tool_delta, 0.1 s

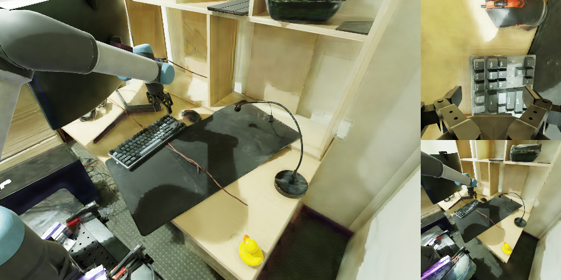R -228 586 889, 18 98 -12, 80 -22 -57, 85. Camera 668, 0 65 76, 100 0 0

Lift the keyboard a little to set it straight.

R513500514498499500501
